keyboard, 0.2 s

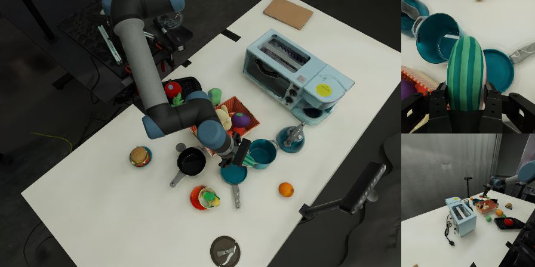R 132 911 374, 36 92 16, -42 31 -86, 42. Camera 1066, 0 89 45, 100 0 0

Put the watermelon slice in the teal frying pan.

> f12 q1 x40
